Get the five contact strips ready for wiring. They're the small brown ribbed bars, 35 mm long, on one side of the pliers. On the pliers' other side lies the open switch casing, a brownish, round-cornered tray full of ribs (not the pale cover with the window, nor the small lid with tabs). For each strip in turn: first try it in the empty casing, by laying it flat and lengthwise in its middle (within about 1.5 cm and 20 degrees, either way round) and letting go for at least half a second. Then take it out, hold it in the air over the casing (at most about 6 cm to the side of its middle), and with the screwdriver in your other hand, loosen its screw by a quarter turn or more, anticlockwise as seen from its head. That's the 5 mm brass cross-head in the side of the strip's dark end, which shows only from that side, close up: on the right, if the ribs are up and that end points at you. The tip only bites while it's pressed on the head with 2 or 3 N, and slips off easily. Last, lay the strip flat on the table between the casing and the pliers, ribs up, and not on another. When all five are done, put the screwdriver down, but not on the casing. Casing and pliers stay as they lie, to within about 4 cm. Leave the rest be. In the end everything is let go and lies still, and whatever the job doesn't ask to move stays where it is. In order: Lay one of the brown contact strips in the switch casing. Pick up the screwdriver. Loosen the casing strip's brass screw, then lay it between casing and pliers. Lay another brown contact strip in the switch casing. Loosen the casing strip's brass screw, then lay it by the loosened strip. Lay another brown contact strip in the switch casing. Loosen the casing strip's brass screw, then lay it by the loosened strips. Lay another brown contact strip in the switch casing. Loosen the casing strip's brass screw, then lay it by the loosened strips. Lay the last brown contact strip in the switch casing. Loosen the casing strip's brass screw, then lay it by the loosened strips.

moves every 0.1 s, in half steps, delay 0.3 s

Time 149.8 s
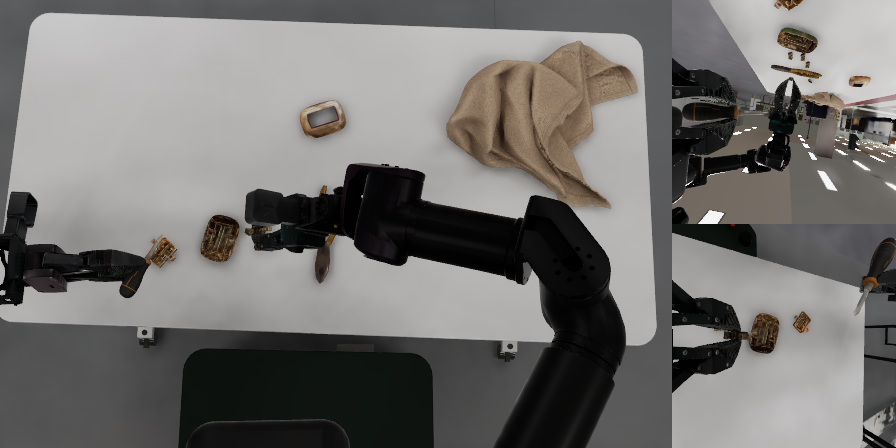C578 R467805309442582504504498600011e570710274 L426777290600505506504402518018e361713239

R542532520501494471490 L492494493501500504490
R534524519501498477490 L495494494
R523522520502500486490 L495494496501500503490
R515520519502502492490 L495494496
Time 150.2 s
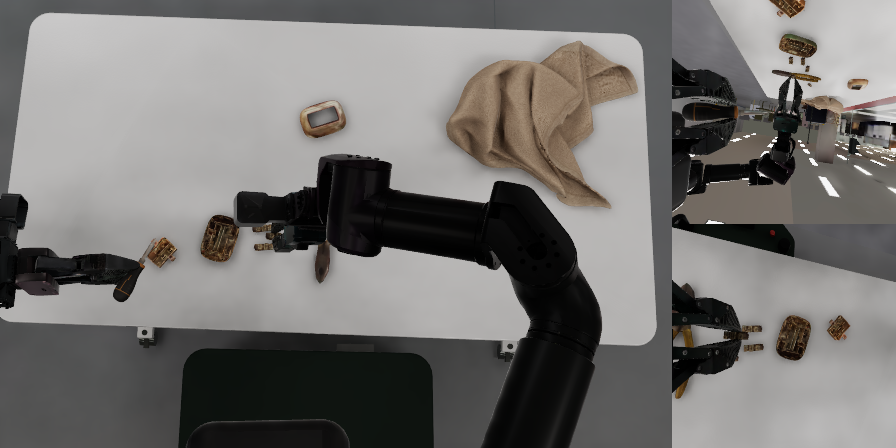C578 R475812309463593498495500600011e561706278 L424777289599509506508402516018e360711236

R517520518502504494490 L495494496501500503490
R514518515502502494490 L497496497
R514516515502502494490e499518497 L497494497
R512510514e503518497 L499496497
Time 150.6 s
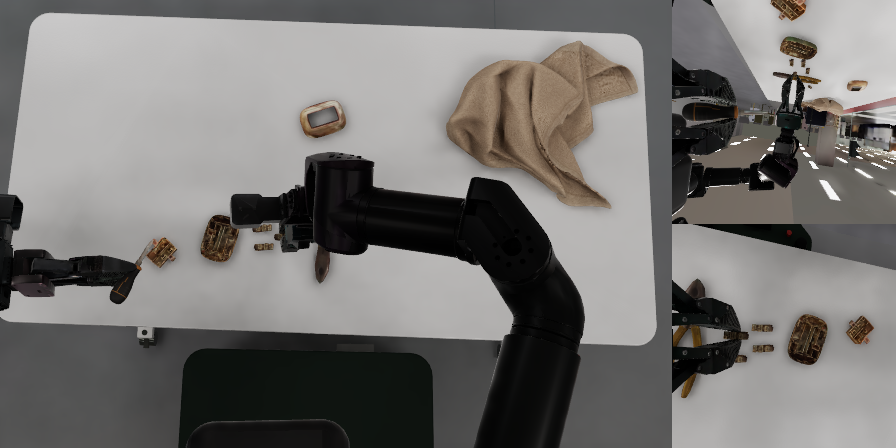C578 R478817310471596497493501600011e556706279 L423777288599511506510402515018e359710235

R508508515 L497496497501500503490
R511510518503506499490 L497496497
R511512518503506499490 L496494499
R509508518 L499496497
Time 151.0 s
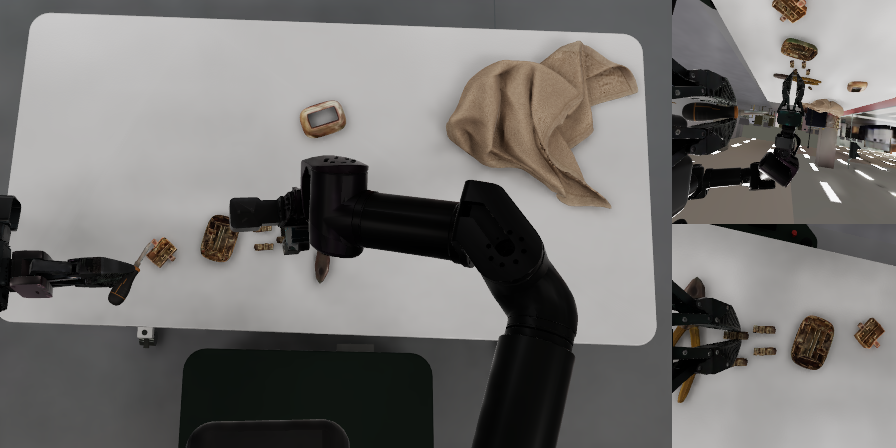C578 R479820309474596497491501600011e554709279 L423777287599513505512402515018e358710234

R509504518 L498494499
R512504516 L498494499
R512504516 L500494500
R512504516
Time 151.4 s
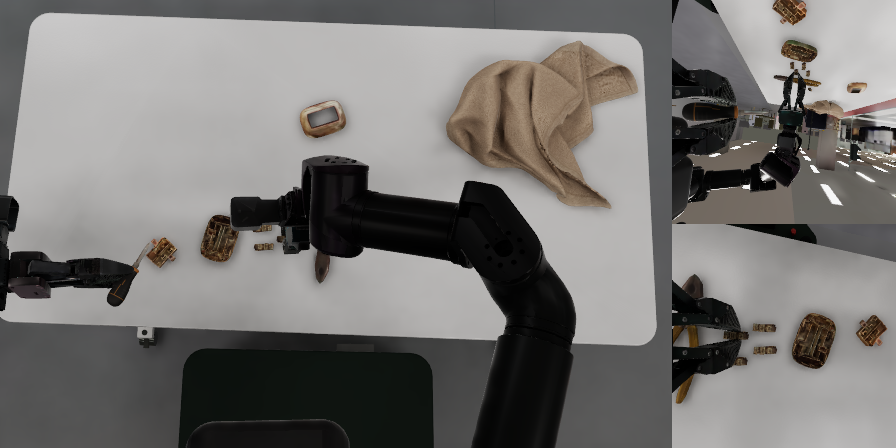C578 R479821309474596497492501600011e554710279 L422777287599514505513402514018e358709234

R512504516
R512504516
R512504516
R512504516
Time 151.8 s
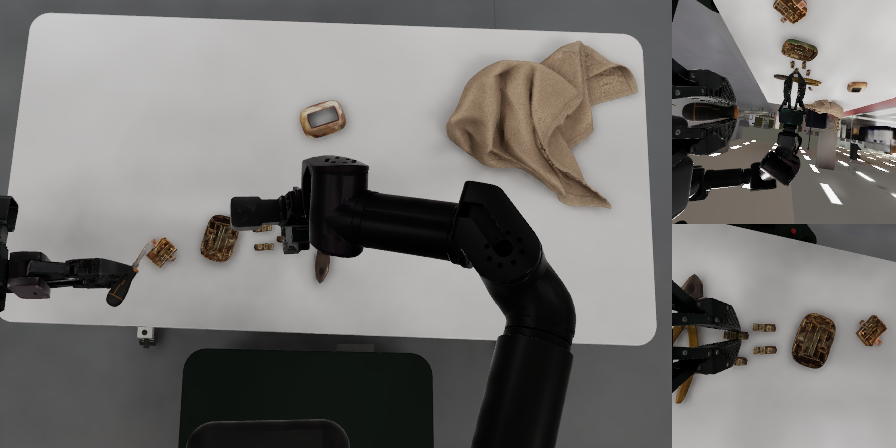C578 R479821309474596497492501600011e554710279 L422776287599513505512402514018e358709233

R512504516
R512504516
R512504516
R512504516
R512504516503504499514
R512504514503504499510 L500500500501500503490
R512504514503504499508 L500502500502502507490
R511500512 L499500502504502508490
R508488509 L501500503504502508490
R506478506 L500500500503502509490
R503466505500510500500 L500500500503502509490
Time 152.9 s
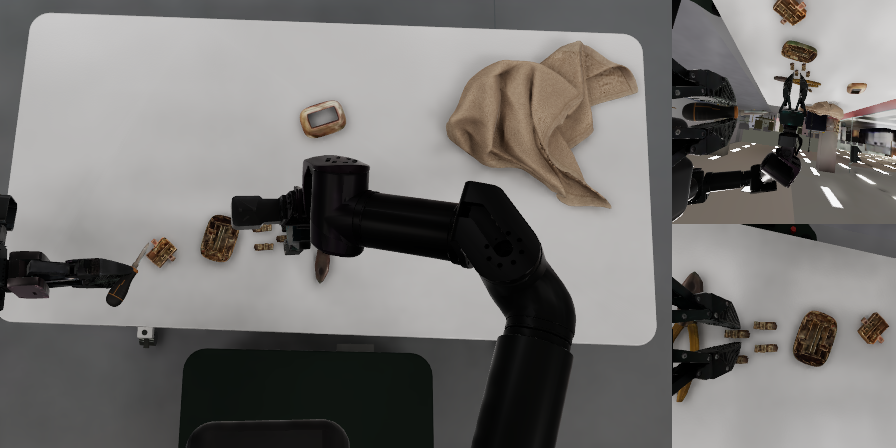C578 R479821310474596498493500600020e554710279 L422776287599516505515402514018e358708233

R503460505499518502500 L499498502504502508490
R505470510501526503500e524514491 L501500503504502508490
R511484512501534503500e524528489 L502500501503502509490
R510496503499538504500 L502498501503502509490
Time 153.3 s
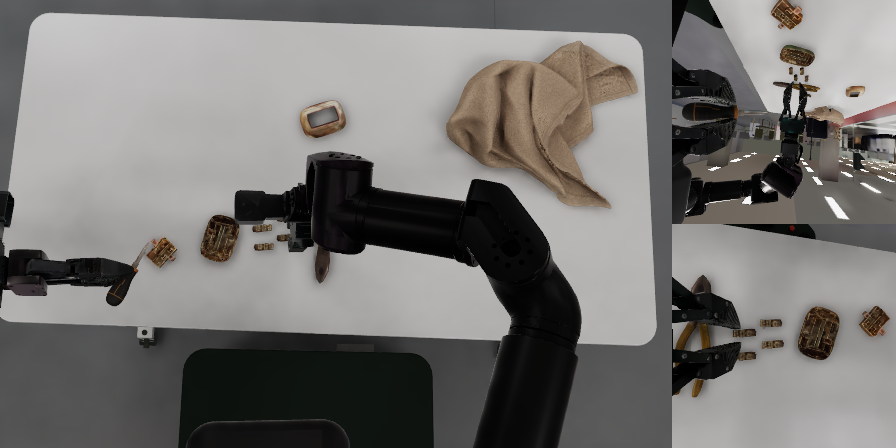C578 R481819311475597499497501600020e556708279 L422776287598521504521403511018e357707231

R513496506499538502500 L501498503504502508490
R512496508499540502500 L501500503504500508490
R512496508499540504500 L500500500503500509490
R514496509499538504500 L500500500503502509490
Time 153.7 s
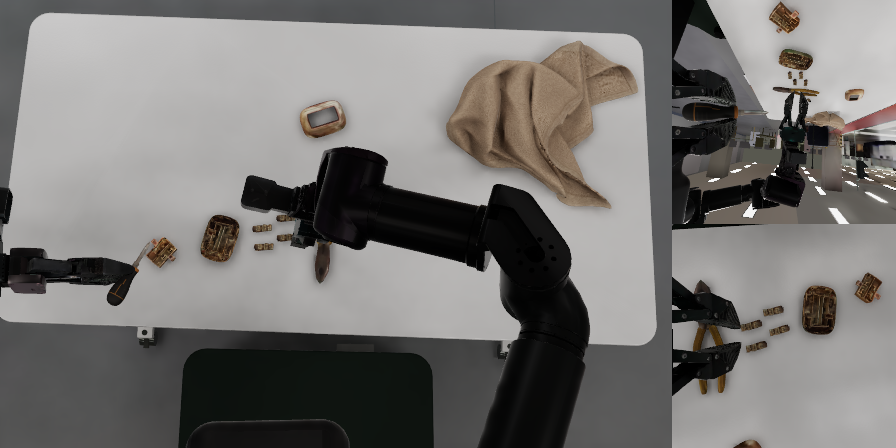C578 R485816313476597505520499598020e560712277 L422776287596527503527404509018e356706230

R516496509499538502500 L501498503504502508490
R516496509499540502500 L501500503504502508490
R514498509499540502500 L500500500504502508490
R515498511499540502500 L500498500503502509490
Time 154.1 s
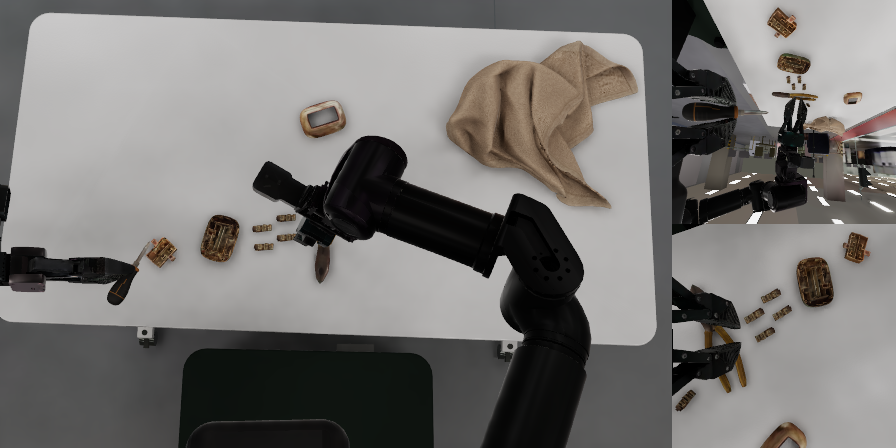C578 R489815315478597513550499587020e563719274 L422777288594533503533406506018e356705228

R516498509499540504500 L499500502503502509490
R518498510499540502500 L501498503506502508490
R520498510499538502500e514534477 L502500501506502508490
R516498509501538503500e514534475 L501500503504502508490
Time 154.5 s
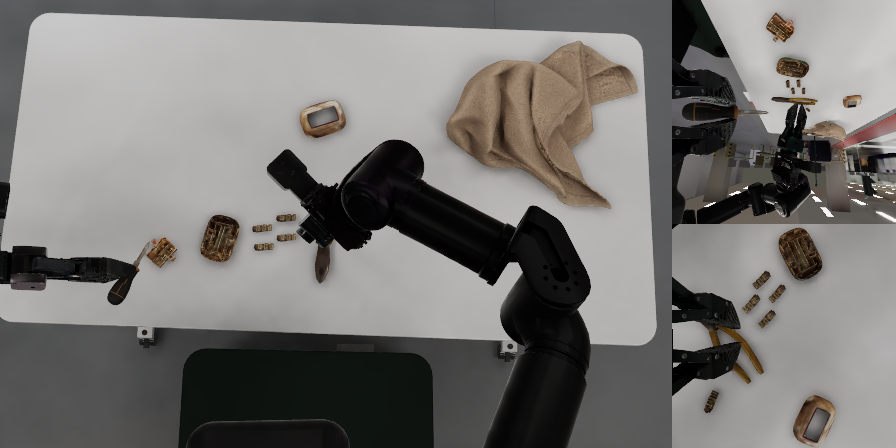C578 R492815316483597519572499569020e565725270 L422777288592539503539408504018e355704227

R517500507499540502500 L501500503503502509490
R515498505499538502500 L501500503503502509490
R516496509499538502500 L499498502504502508490
R517498507499538502500 L499500502504500508490
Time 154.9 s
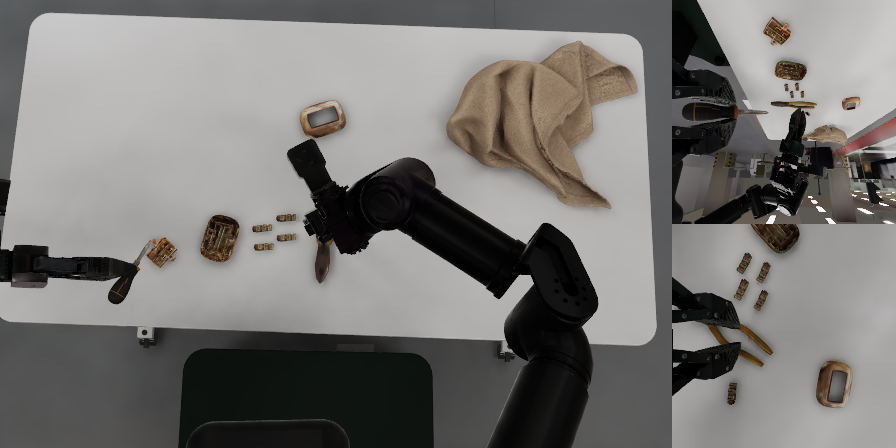C578 R497815319489597523589499546020e568731266 L422777288590544503544410500018e355703226

R517498507501540503500 L500500500503500509490
R517498505499540502500 L502500501503502509490
R517498505499538502500 L501498503504502508490
R517496507501538503500 L501500503506502508490
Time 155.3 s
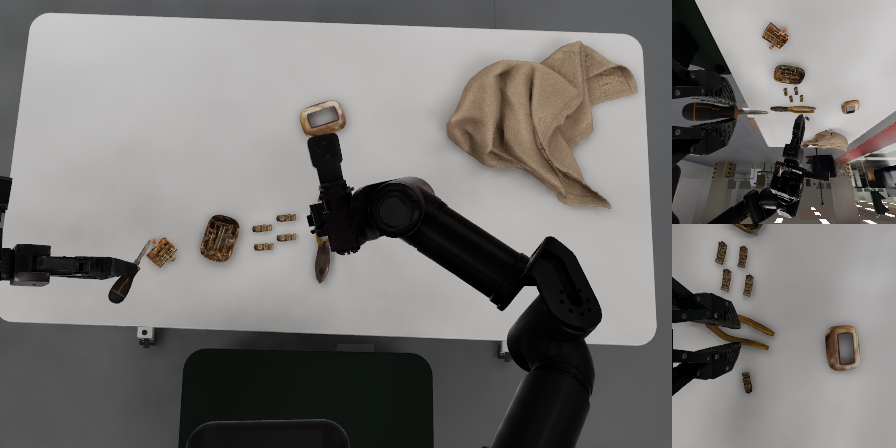C578 R500815320495597525597499523020e570735263 L422777288587549503549413498018e354702225

R515496505499538502500 L499500502505502510490
R515496507499538502500 L501498503503502509490
R512496508501538503500e501502498 L501498503504502508490
R511496506501538503500e499498502 L500500500504502508490
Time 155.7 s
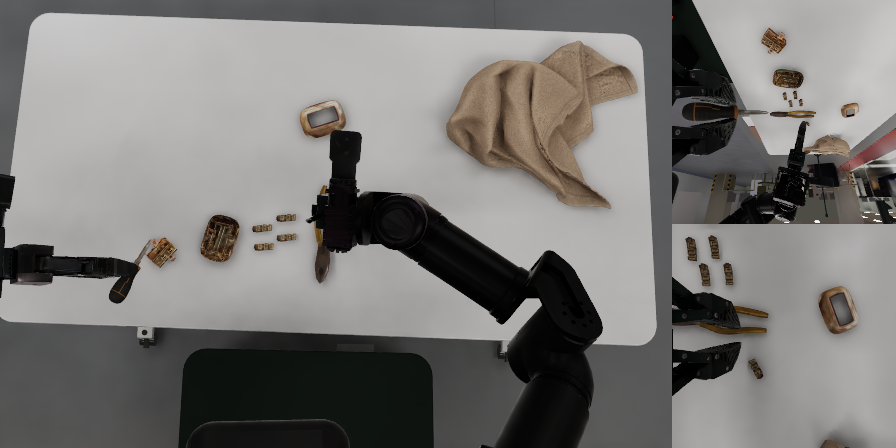C578 R505815322503597526600499490020e571739259 L422777288584555504555417495018e354701224

R518496508500538500500 L499500502503502509490
R518496510500538500500 L499500502503502509490
R512498508499538502500 L501500503503502509490
R512498508499538502500 L502500501504500508490
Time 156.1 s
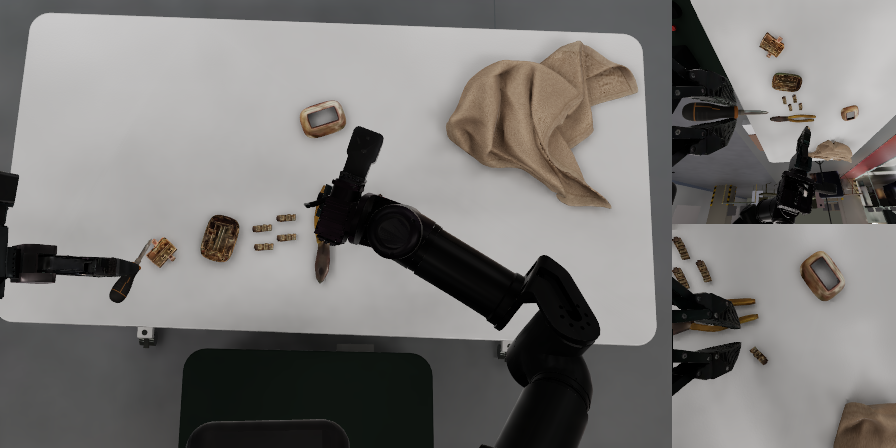C578 R508815323509597525594500466020e571741258 L423777288581559504559420493018e354701223

R514498509499538502500e493488515 L500498500504502508490
R514496509502538501500e496472526 L499500502503502509490
R519494512503538499500 L501500503505502510490
R518496510501534498500 L501500503504502508490
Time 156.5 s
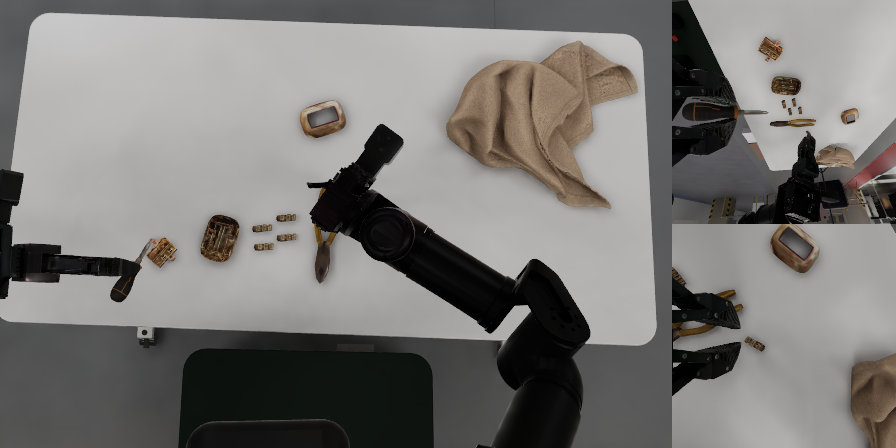C578 R513815324515597521580500441020e569743257 L423777289577564504564424490018e354701222

R512496508500530500500 L501498503505500506490
R508494509502522501500 L499500502503500505490
R508496507502522501500 L499500502503502505490
R509496505500526500500e487480521 L499500502502502507490
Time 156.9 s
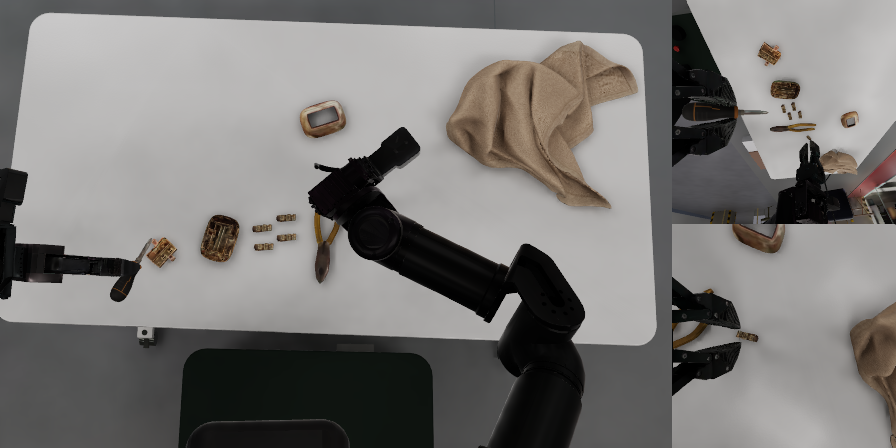C578 R517815326521597515559500419020e567738262 L423777289573568505568428487018e354700222

R506496506500520500500e489476522 L502500501502502507490
R503494509503510499500
R502496507500508500500
R499496504
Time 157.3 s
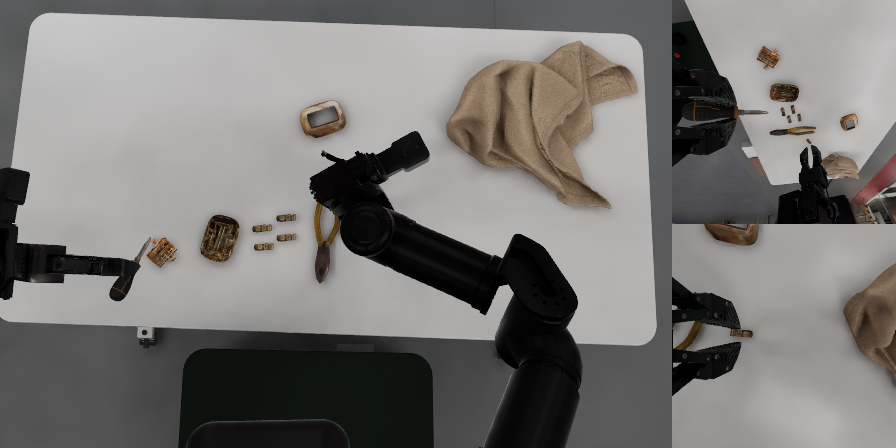C578 R519815326523597511544500410020e565736265 L422777289570571506571431486018e353700221

R497494503e500488508
R495496503e502488507
R497494503
R497496501
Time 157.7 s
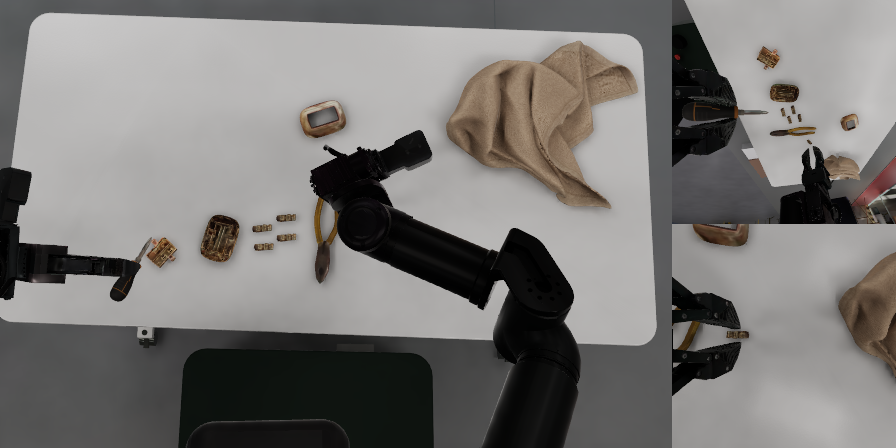C578 R520815327524597510539499408020e564734266 L422777289569572506572432486018e353700221

hold
hold
hold
hold
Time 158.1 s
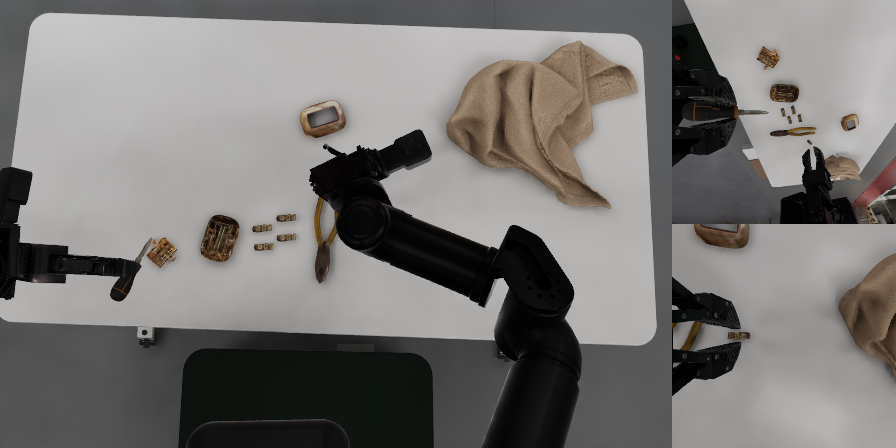C578 R519815327524597510539500408020e564733267 L423777289569572506572432485018e353700221

hold
R500506500
R500512500 L500500500501500503490
R499524497 L499500502503500505490
R497534495e491492508 L499500502503500505490
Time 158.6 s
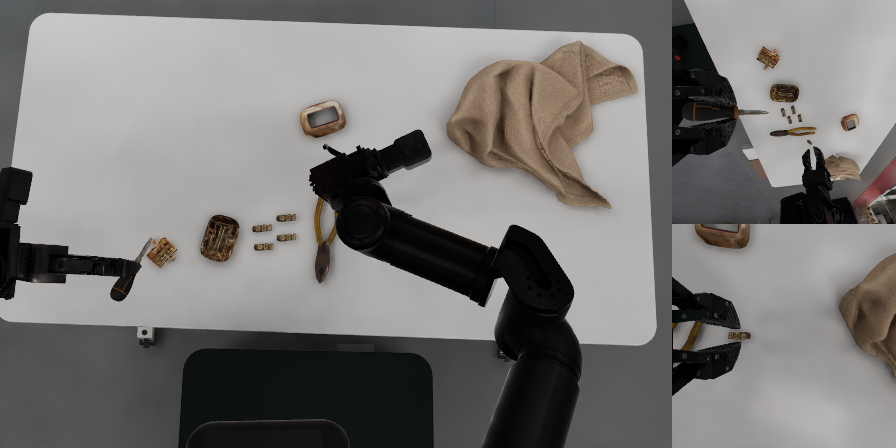C578 R519815327523597510539500408020e564733267 L423777289569572506572432485018e353700221

R498532493500498500500e492486512 L497500501504500508490
R502518501 L498500499503502509490
R500510500 L500500500504502508490
R498506499 L500500500504502508490
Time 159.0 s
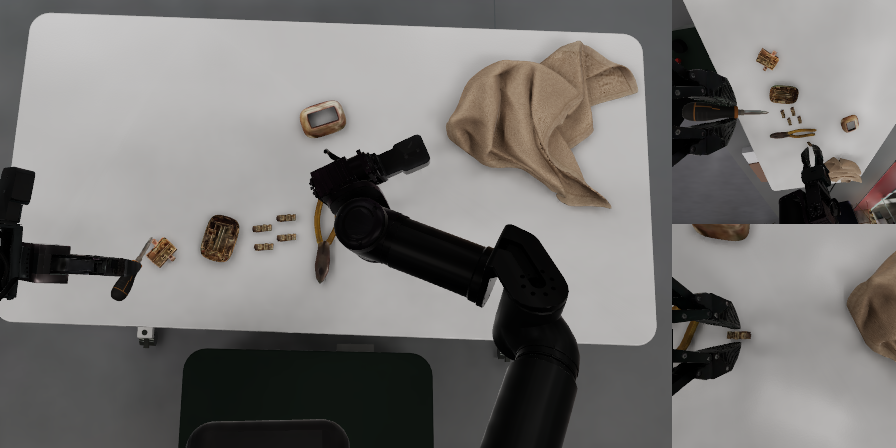C578 R519820327523597510539500408020e563733267 L423777289567574506574434484018e353700221

R499504497498500499480e494482513 L500500500504502508490
R499502497498500499480e495476515 L500498500504500508490
R500502500501498498486 L498500499503500509490
R501504498501498498490 L498500499503502509490
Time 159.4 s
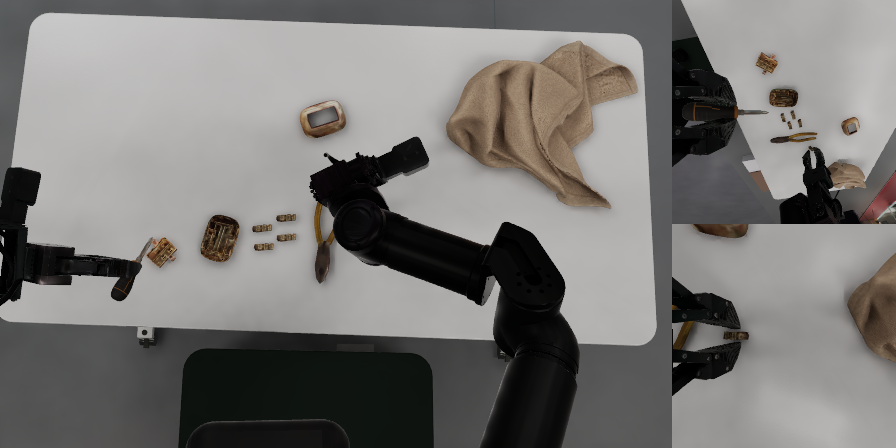C578 R519821327523597511539501408017e562732268 L423777289563577507577439481018e353699221

R499490496500500500490 L500500500504502508490
R499478496498500499490e503466516 L500500500502502507490
R486460498500494500490e504454520 L500500500502500507490
R474444504504486499490 L500500500503502509490
